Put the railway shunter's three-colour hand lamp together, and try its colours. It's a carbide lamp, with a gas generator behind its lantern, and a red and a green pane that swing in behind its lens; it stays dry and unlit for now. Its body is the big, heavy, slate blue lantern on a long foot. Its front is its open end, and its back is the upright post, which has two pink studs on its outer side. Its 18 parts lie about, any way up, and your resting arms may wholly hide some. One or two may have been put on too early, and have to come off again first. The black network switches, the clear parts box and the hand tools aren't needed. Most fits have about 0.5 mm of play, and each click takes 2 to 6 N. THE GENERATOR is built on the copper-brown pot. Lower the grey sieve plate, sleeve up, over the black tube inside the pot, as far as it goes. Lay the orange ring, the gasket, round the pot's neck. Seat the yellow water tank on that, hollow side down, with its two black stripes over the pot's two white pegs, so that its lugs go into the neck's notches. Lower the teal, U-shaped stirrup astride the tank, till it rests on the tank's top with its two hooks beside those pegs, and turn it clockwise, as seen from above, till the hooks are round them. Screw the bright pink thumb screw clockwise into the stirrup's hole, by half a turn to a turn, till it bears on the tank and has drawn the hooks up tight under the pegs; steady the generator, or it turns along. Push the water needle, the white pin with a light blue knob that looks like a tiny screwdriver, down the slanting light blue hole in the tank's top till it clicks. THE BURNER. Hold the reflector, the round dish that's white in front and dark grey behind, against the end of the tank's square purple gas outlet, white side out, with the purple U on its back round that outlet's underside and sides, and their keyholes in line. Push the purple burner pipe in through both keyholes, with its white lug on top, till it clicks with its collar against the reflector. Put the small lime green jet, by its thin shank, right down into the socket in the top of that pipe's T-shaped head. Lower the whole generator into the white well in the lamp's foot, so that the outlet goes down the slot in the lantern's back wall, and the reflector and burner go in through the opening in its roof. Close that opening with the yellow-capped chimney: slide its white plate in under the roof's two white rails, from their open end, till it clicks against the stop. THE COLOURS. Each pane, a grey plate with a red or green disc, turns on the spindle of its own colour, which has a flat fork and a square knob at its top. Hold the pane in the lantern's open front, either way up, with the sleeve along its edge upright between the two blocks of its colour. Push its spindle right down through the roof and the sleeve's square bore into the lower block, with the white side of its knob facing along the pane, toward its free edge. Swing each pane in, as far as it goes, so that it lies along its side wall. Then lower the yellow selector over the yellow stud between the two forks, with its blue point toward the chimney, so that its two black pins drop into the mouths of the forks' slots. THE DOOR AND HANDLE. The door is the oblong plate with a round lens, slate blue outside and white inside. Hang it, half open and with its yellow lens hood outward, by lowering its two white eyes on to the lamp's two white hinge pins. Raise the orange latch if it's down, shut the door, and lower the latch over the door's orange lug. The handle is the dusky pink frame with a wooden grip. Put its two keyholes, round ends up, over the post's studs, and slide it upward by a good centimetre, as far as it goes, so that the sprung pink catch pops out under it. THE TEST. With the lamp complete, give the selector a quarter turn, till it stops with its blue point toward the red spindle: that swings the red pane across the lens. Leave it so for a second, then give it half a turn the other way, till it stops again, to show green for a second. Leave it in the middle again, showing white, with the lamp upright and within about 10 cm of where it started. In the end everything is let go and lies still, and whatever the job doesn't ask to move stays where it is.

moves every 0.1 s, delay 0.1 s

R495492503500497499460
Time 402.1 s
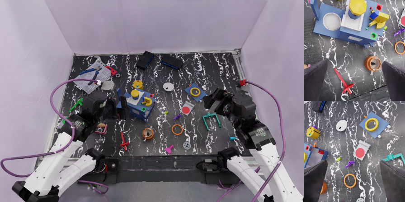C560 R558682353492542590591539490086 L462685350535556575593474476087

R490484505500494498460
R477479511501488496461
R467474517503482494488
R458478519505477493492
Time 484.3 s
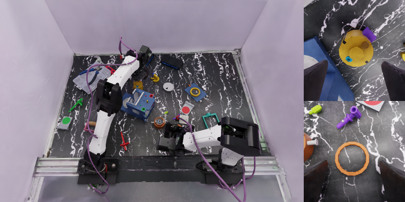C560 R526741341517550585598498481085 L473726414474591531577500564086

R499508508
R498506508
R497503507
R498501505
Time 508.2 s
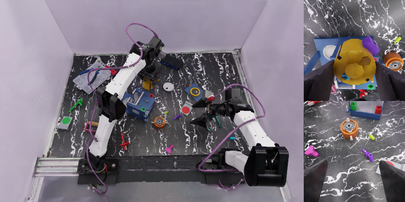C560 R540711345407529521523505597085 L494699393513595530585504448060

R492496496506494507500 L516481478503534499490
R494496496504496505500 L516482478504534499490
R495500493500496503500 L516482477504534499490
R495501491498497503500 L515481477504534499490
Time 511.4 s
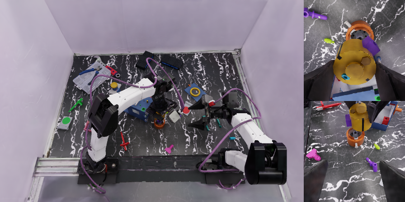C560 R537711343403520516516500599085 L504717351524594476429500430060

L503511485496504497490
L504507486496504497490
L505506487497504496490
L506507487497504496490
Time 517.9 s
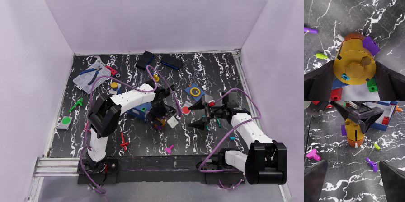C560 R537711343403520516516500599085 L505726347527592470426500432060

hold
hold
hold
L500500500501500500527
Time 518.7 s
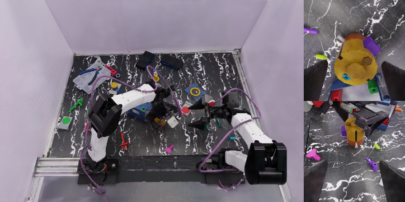C560 R537711343403520516516500599085 L505727347527592470426500432086

hold
hold
L498488502
L497477503
L497468505
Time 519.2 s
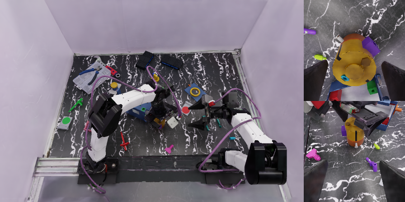C560 R537711343403520516516500599085 L505727347526592470426499432086

L497459506
L496466506
L494475502
L494484500
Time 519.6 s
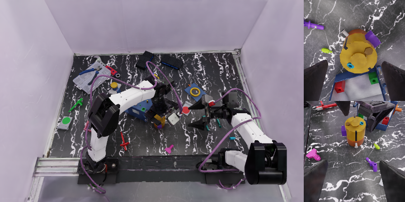C560 R537711343403520516516500599085 L505721348527592471427500432086

L496486500
L498486502
L499486503
L500487503
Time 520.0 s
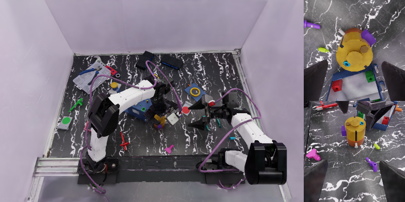C560 R537711343403520516516500599085 L504720348526592469427498432086

L499491502
L499495501
hold
L499502501
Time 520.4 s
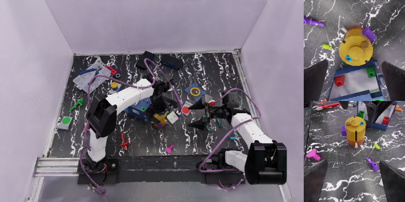C560 R537711343403520516516500599085 L504716348527592471426501433086

L500502501
L500502501
L501502501
L501502500
L501502500
L501502500
L501502500
L501502500
R502497503496502497500 L493490506500495500500
R503494507491504494500 L485479512500489500500
R504493509488505493500 L481472515501486499500
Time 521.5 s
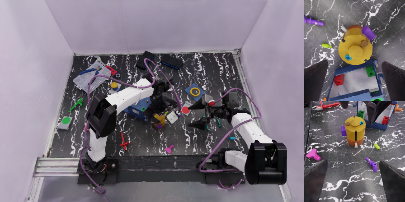C560 R537710344404521516517500599085 L504716349527592471427501432086

R506500508483507490500 L472468516501481499500
R507511505477508488500 L467467513501478499500
R506513501479506490500 L474474507500482500500
R507515500478507489500 L472478507500480500500
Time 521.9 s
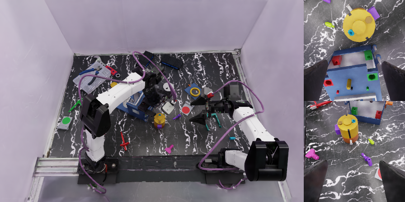C560 R539707348407531519523508597085 L497708356534592479439504421086

R508517499477508488500 L470481506499479500500
R510518501476509486500 L465481508499475500500
R511519501475510485500 L459480508499472499500
R512520500475510484500 L458483504498471499500
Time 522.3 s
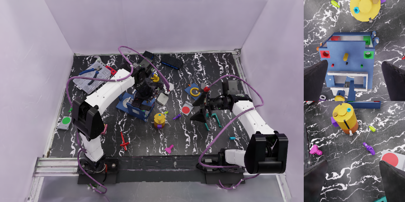C560 R542710349412544519531522592085 L489701361539591488456507410086

R513520499474511483500 L459487501497472499500
R514520498475511483500 L461490500497472499500
R515520497475511482500 L462492500497472499500
R516520496476511482500 L463493498497472498500
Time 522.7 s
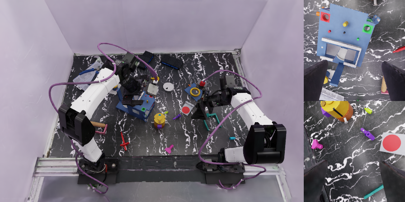C560 R546713350422560517544535583085 L477695363543590500482509402086

R517519495476511481500 L464493498498472497500
R518519495477512480500 L466494498499471496500
R519518494477512480500 L467494499500471496500
R519518493478512479500 L469495499500472496500
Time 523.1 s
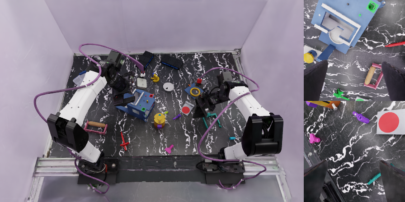C560 R551716350434574511558541570085 L465691363543590511509508401086

R520517493478512479500 L470496500501472495500
R521517493479511478500 L471498499501472495500
R522516492479511478500 L471499499501472494500
R523516492480511477500 L472499498502472494500
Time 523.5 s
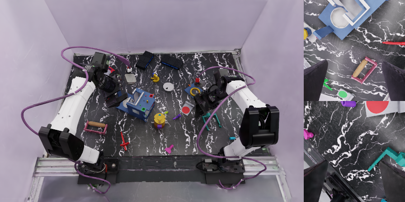C560 R556719350449586502572541556085 L455688362542588523535508407086

R524515491480511476500 L473499499502472494500
R524514491481511475500 L474501498502472494500
R525513491482511475500 L475501498503472493500
R526513490483511474500 L475504497503472493500
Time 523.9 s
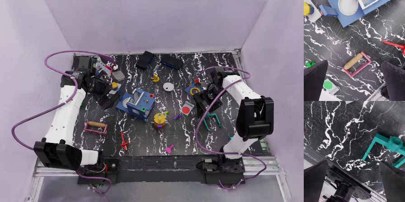C560 R561722350465593494583534545085 L447686361539586534556507418086

R527512490483510473500 L475504497503472493500
R527512490484510472500 L477505497504472493500
R528513491485509472500 L477506498504472492500
R527517489487508473500 L479509499504474493500
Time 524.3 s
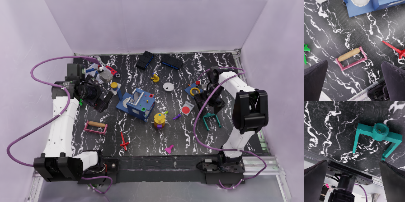C560 R568725350487598482593518532085 L438686357532582547578505438086

R525519489488507475500 L482508501505477493500
R522519490490505478500 L486508503505480494500
R516513491492503483500 L491507505504486496500
R511507492495502488500 L492509507503488496500
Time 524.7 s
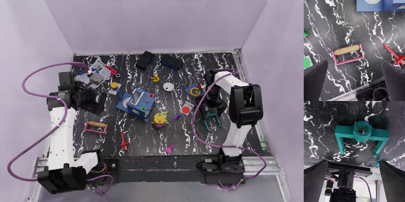C560 R573730349504596473597503525085 L433688355525580555590502456086

R507503493497501492500 L493511507503490497500
R505501494497501494500 L492513507503490497500
R504501494497500495500 L493512506503491497500
R504501494497500496500 L493509507504492498500
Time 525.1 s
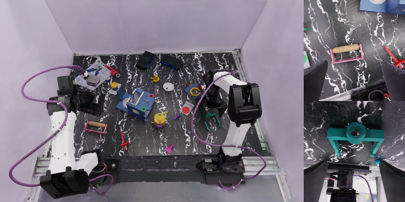C560 R574731348509596472597498523085 L431690354522579558593500464086

R503501494497500496500 L493510507504492498500
R503502494497500497500 L493511507504492498500
R502501494497500498500 L494509508503493498500
R501501494 L496505509503495499500
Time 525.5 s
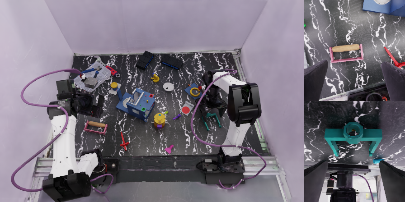C560 R575731348511595472597495523085 L430692353520578560595499469086

R501500495 L497503510503496499500
R500500496 L497504509502497499500
R500501496 L498504509502498499500
R500501497 L498504509502498500500
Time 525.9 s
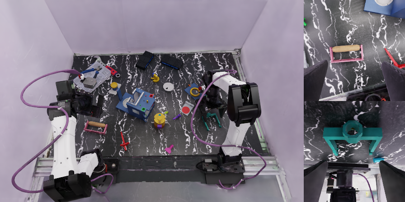C560 R575731347512595470597495524085 L429692354519577561596499472086

L498504508
L499502506
L499501504
L500501502
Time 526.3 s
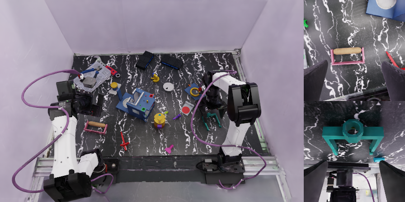C560 R575731347513594469597495524085 L428693355518576563596499474086

hold
hold
hold
hold
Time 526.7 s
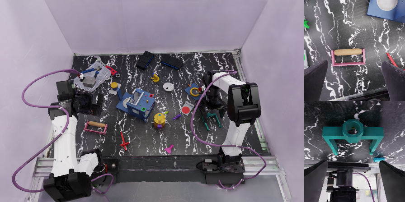C560 R575731347513594469597495524085 L428693356518576563597499474086

R500507499
R501513498499501501500
R501513499
R500515502
R500515504
R500516503
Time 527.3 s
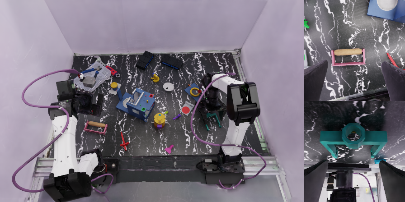C560 R575734345513594467597495524085 L428693356518576563597499474086

R500513504
R500512504
R500511505
R501512503
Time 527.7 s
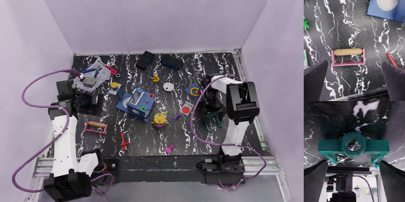C560 R575737345513594467597495524085 L428693356518576563597499474086

R501513503
R500512503
R500509504
R500506505
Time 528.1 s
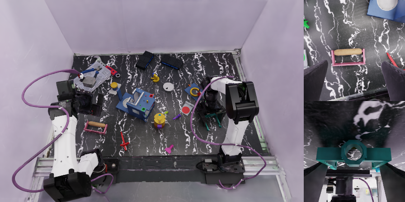C560 R575740344513594467597495524085 L428693356518576563597499474086

R500504504
R500504504
R500503504
R500503503
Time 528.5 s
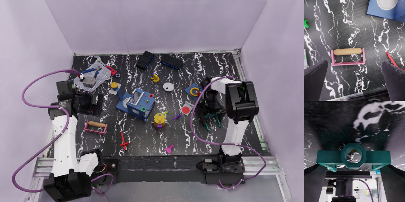C560 R575740345513594468597495524085 L428693356518576563597499474086

R500502502
hold
hold
hold
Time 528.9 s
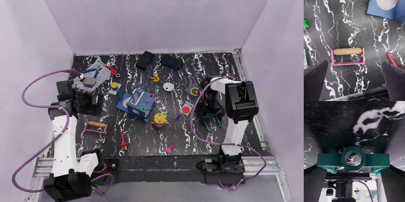C560 R575741345513594469597495524085 L428693356518576563597499474086

hold
R501500499500501500460
R500500499500501500460
R500500499500500500460
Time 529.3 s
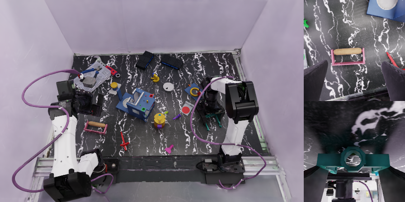C560 R575741345512594469597495523078 L428693356518576563597499474086

R500500499500500500460
R500500499500500500460
R500492500
R499485500
R499477500
R499470501
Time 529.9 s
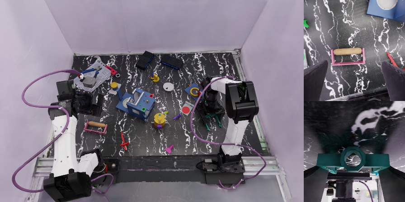C560 R575741345512594468597495523078 L428693356518576563597499474086

R499472504
R499476506503499500490
R499482505503499500490
R499486504
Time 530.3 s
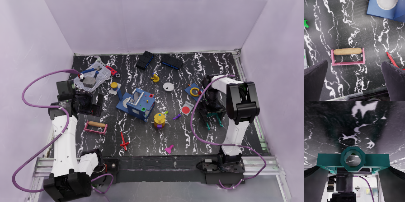C560 R575737344512593467597495523078 L428693356518576563597499474086

R499487505
R499487506503500500490
R499488505503500500490
R499492504
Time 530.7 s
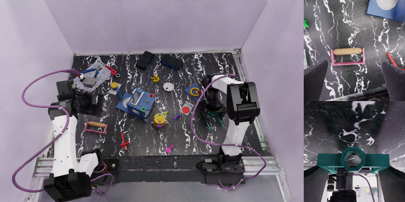C560 R575735345512594467597495523078 L428693356518576563597499474086

R499496501
hold
hold
R500502501
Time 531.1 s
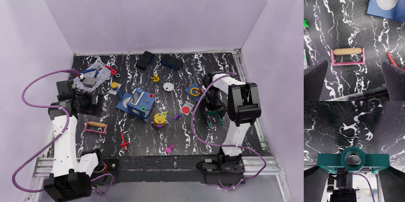C560 R575733345512594469597495523078 L428693356518576563597499474086

R500502501
R500502501
R499502501
R500502501
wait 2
R500502500
R498492507504499500490
R496481514508499500490
R491469524515497500490
R487458529521496499490
R481456528525494498490
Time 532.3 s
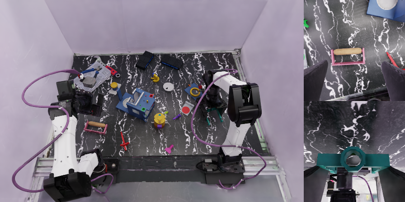C560 R574730351512596476597494524078 L428693356518576563597499474086

R478458526527493496490
R475467523527493495490
R473474525528494495490
R469478527529494497490
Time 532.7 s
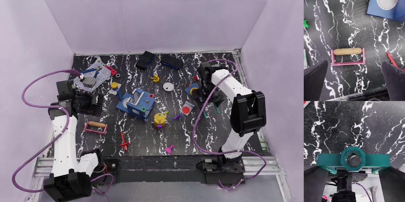C560 R568720356513599497595488530078 L428693356518576563597499474086

R467480528531495498490
R463482525531496500490
R461484522532496501490
R473489518524499501490
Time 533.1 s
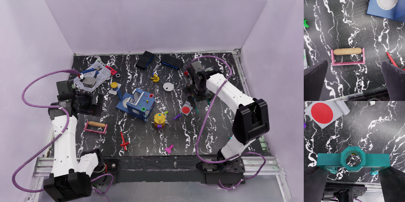C560 R558715362514596523591479535078 L428693356518576563597499474086

R471489518524500503490
R468487518526500505490
R473490515523500505490
R465486511524499507490
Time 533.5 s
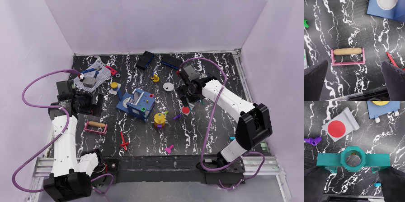C560 R549714365511591541590474535078 L428693356518576563597499474086

R462483512526500510490
R468486511523501509490
R463486506523500511490
R461483506524500513490
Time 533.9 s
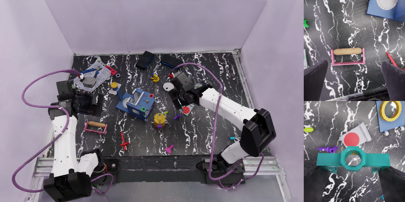C560 R537713365502582557589473537078 L428693356518576563597499474086

R466484506522501512490
R461483501523500515490
R461481500523501517490
R466483499521502517490
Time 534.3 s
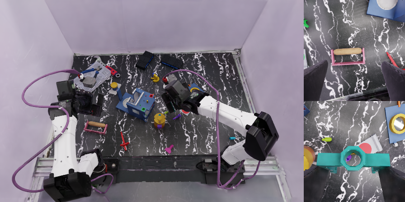C560 R526712364493573568589474538078 L428693356518576563597499474086

R463481495521501519490
R462480492521502522490
R467482493519502520490
R467483488518502522490
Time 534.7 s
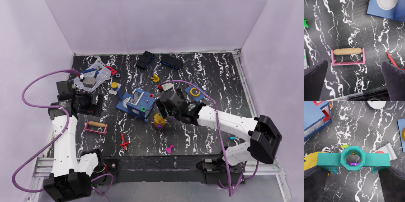C560 R517712360483564575590478539078 L428693356518576563597499474086

R471483490516503523490
R474485487515503523490
R479483493512503520490
R484486497511504519490
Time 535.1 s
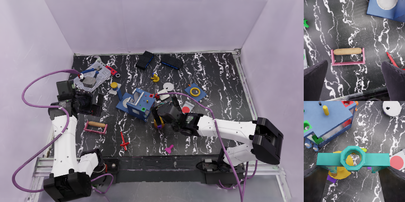C560 R508713354472553580590485541078 L428693356518576563597499474086

R489489499509504517490
R491494497508504516490
R492494497507503514490
R493493500507504513490
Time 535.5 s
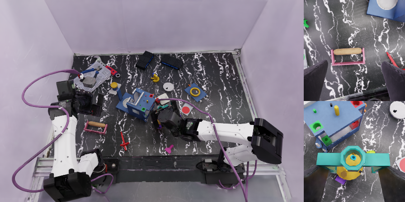C560 R503714351467546582591492541078 L428693356518576563597499474086

R495493503506504511490
R497496504505504510490
R498499504505504509490
R498501504504504507490
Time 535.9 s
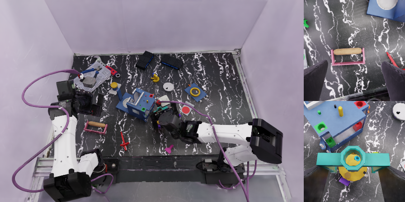C560 R502714351465543583591495541078 L428693356518576563597499474086

R498500504504504507490
R498497503504504506490
R499496503504503506490
R499496503503503506490
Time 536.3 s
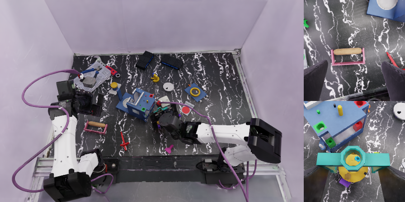C560 R502715351465542584591496541078 L428693356518576563597499474086

R499496503503503506490
R499496502503503505490
R499496502503503505490
R498495502503502504490
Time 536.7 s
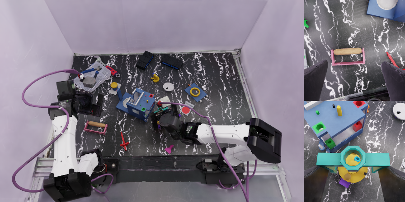C560 R502716351465541584592496540078 L428693356518576563597499474086

R498496502502501503490
R499497501
hold
hold
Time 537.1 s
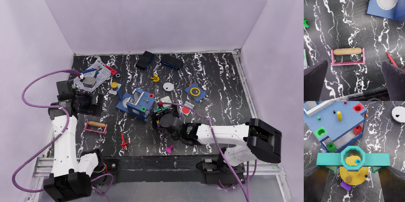C560 R501714352465537586592499538078 L428693356518576563597499474086

hold
R500502499
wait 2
R500502500
R500503500
R500504500
R500504500
R500504500
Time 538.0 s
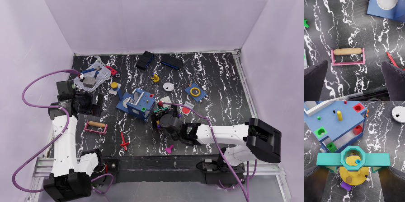C560 R501715352465537586592499538078 L428693356518576563597499474086

R499503500
R499503500
R499503500
hold
